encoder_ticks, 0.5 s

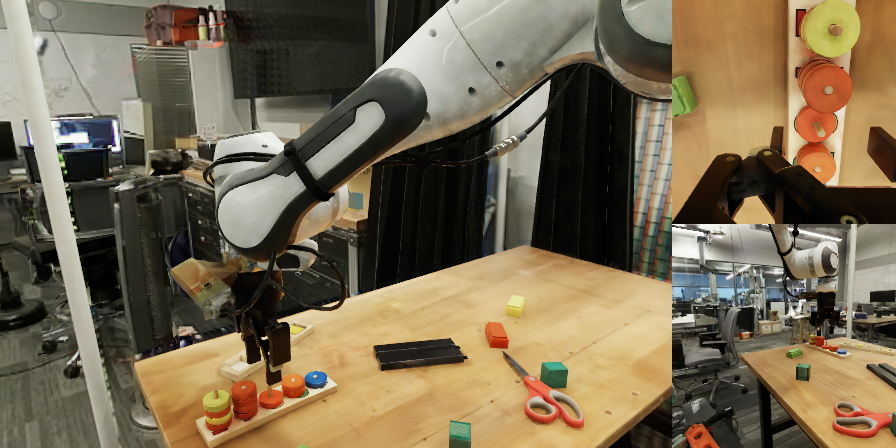R joints -2 24 15 -104 -9 127 116, 631 123 73, -1 0 -100, 99 -17 -1, 60. Camera 123 459 447, 70 -67 -25, -70 -71 -2
2021,2323,2220,864,1945,3495,3372,60

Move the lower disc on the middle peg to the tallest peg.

2017,2341,2212,831,1941,3552,3358,60
